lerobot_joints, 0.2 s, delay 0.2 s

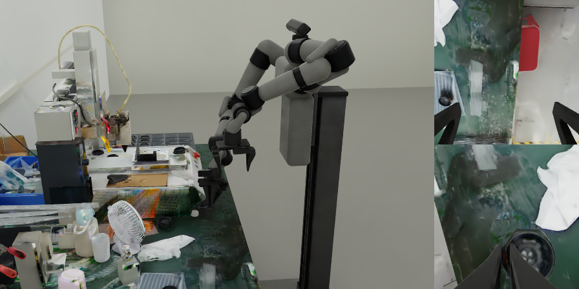R joints -28 1 -73 -79 40 36 4, 347 238 124, 17 66 -73, 91 -40 -15, 8. L joints -65 101 -75 -129 -1 19 -64, 280 357 313, -4 2 -100, -100 -4 4, 89. Camera 472 1804 931, -9 -94 -34, -100 9 0
{"right_j1.pos": -28.0, "right_j2.pos": 1.2, "right_j3.pos": -72.8, "right_j4.pos": -79.4, "right_j5.pos": 40.0, "right_j6.pos": 35.7, "right_j7.pos": 4.3, "right_grip.pos": 9, "left_j1.pos": -64.5, "left_j2.pos": 101.3, "left_j3.pos": -75.1, "left_j4.pos": -128.7, "left_j5.pos": -1.3, "left_j6.pos": 18.5, "left_j7.pos": -63.8, "left_grip.pos": 99}

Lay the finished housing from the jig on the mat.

{"right_j1.pos": -21.5, "right_j2.pos": -8.5, "right_j3.pos": -76.7, "right_j4.pos": -67.7, "right_j5.pos": 28.0, "right_j6.pos": 36.4, "right_j7.pos": 3.8, "right_grip.pos": 0, "left_j1.pos": -64.5, "left_j2.pos": 101.3, "left_j3.pos": -75.1, "left_j4.pos": -128.7, "left_j5.pos": -1.3, "left_j6.pos": 18.5, "left_j7.pos": -63.8, "left_grip.pos": 99}
